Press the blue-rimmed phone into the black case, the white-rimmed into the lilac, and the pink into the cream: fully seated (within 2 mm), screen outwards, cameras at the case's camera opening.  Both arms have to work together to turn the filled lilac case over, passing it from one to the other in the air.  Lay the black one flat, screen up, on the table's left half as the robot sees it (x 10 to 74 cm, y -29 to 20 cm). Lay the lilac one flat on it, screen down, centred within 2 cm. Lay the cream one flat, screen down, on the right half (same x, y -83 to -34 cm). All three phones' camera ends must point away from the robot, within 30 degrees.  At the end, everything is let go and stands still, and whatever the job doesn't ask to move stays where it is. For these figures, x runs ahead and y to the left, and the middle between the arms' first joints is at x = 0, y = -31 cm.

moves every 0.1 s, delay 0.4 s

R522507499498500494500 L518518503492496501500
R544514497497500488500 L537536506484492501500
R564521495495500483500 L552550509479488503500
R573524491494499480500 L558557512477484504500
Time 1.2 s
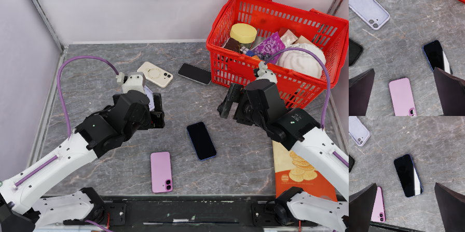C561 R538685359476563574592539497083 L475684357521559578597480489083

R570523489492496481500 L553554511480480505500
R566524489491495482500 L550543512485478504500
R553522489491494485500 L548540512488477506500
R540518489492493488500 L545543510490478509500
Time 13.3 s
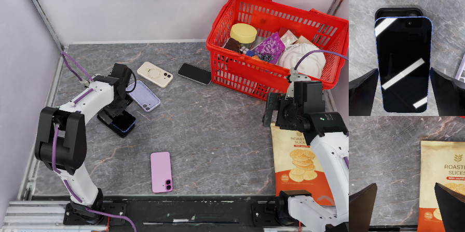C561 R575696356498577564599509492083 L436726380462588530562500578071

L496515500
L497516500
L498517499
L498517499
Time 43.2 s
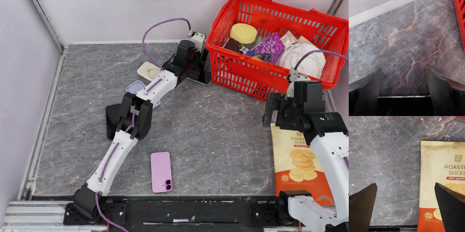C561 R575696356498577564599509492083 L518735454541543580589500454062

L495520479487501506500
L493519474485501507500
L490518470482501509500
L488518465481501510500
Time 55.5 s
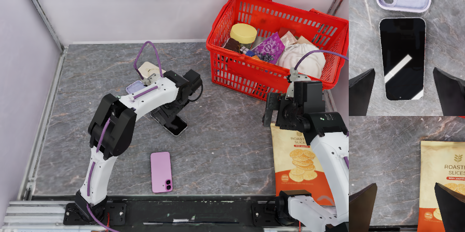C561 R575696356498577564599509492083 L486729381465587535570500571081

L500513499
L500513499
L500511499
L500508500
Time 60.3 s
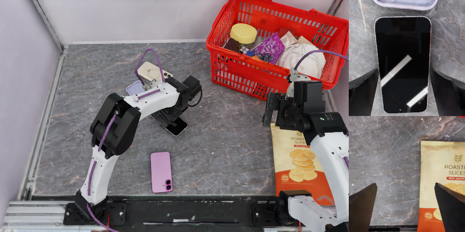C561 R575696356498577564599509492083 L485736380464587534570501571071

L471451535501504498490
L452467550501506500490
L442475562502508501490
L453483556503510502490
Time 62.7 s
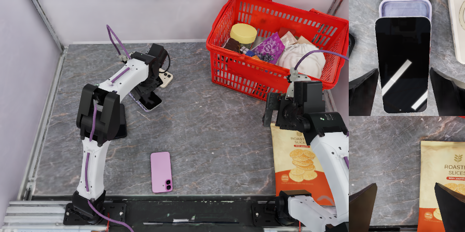C561 R575696356498577564599509492083 L462728405465586537577503564071

L500496499
L500497499
L500498499
hold
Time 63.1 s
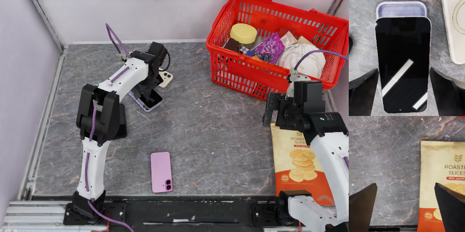C561 R575696356498577564599509492083 L463727406466586538577501564071

hold
L500501498
hold
hold
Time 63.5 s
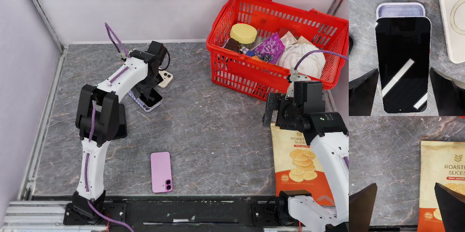C561 R575696356498577564599509492083 L463725406467586539577501564071

L499501499
L498501499
L498501499
hold
L495503501
L492505503
L491507504
L490509505
L489511506
L489512507
L491513507
L493514507
L495516507
L495517506
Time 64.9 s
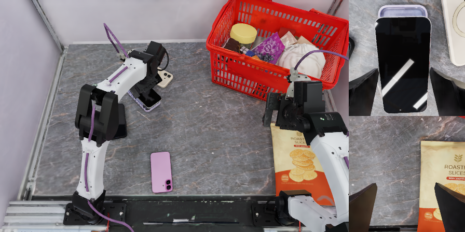C561 R575696356498577564599509492083 L461726407466586539576501565071

L496519505
L495521504
L495522504
L495522504
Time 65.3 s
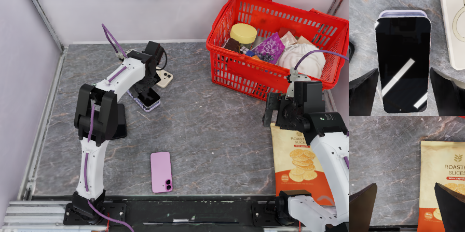C561 R575696356498577564599509492083 L461727408467585540576499565071

L495522503497501501490
L495522502497501501490
L495522501496501501490
L495522501496500501490
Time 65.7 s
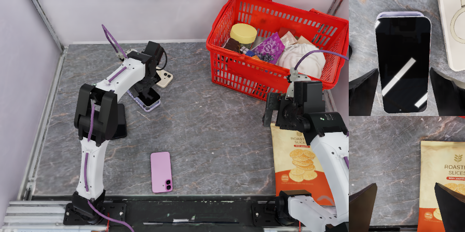C561 R575696356498577564599509492083 L461727409467585541576498565071

L495520501496500501490
L496519501497500501490
L498514501
L500507500
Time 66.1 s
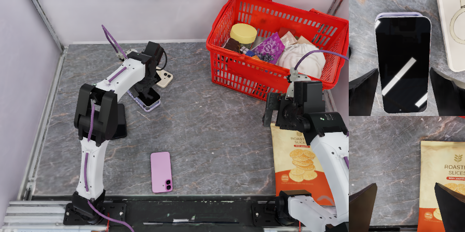C561 R575696356498577564599509492083 L461728409467585541577498564071

hold
L502499500
L501499499
L501498499
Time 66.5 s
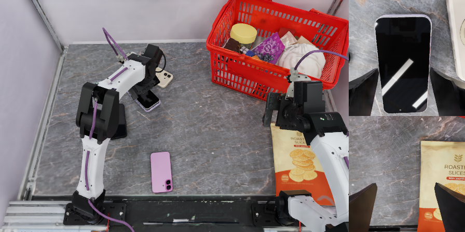C561 R575696356498577564599509492083 L459733409466586539576502565071

L502498499
L501499499
L501498499
L501499499
L501499499
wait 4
L501498500
L501498500
L500498500
L501498500
L500498500500500499514
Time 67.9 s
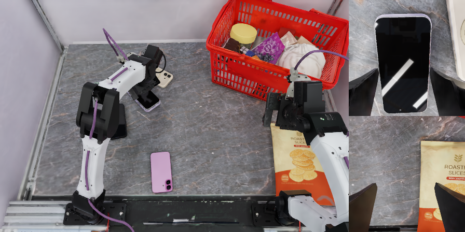C561 R575696356498577564599509492083 L459733409466586539577501564071

L500498500500500499511
L501498500500500500510
L500498500
L500498500
L500498500
hold
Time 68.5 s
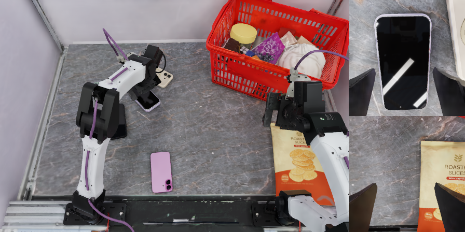C561 R575696356498577564599509492083 L459733409466586539577501564081

L500498500
L501498501
L501498501
L501498501
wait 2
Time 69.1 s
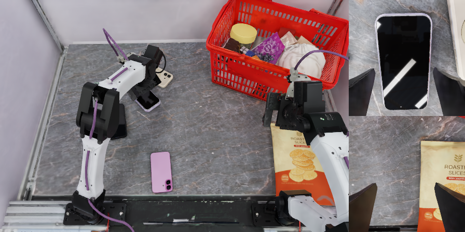C561 R575696356498577564599509492083 L459733409466586538577502564081

hold
L501487500
L500474501
L500470501
L500472499
L498485495
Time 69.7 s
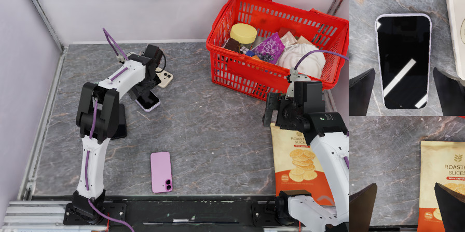C561 R575696356498577564599509492083 L459733409466586538577502564081

L498497494
L498510495498500501473
L499518497498500500473
L499522497499500500463
